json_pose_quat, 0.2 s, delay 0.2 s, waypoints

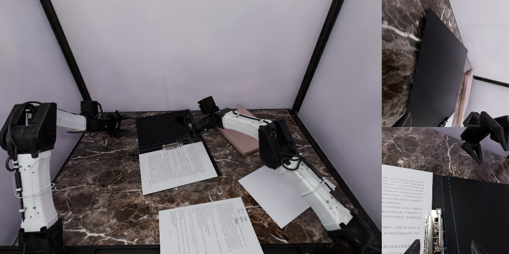R 466 73 67, -4 90 -44, 95 18 27, 53. L 541 314 77, 60 -65 -46, 32 -34 89, 70. Camera -185 2 657, 77 1 -64, 0 -100 -2
{"right": {"position": [0.466, 0.073, 0.067], "rotation": [0.323, -0.486, -0.696, -0.418], "gripper": 0.053}, "left": {"position": [0.541, 0.314, 0.077], "rotation": [0.483, 0.796, 0.313, 0.185], "gripper": 0.070}}

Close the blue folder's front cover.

{"right": {"position": [0.466, 0.067, 0.035], "rotation": [0.337, -0.495, -0.691, -0.405], "gripper": 0.048}, "left": {"rotation": [0.481, 0.797, 0.312, 0.187]}}
